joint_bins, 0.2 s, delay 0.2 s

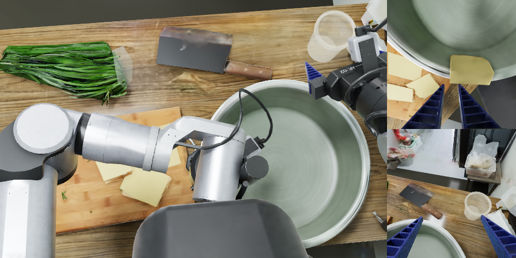R joints 1 -48 -12 -127 -52 61 -85, 434 -313 258, 77 23 -60, 27 -96 -2, 103. L joints -84 20 -80 -106 74 86 43, 210 -43 151, -1 0 -100, -86 -51 1, 26. Camera 130 -6 1148, 20 -2 -98, -10 -100 0

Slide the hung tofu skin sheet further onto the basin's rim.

128 128 128 128 128 128 128 255 128 127 128 130 129 128 129 65
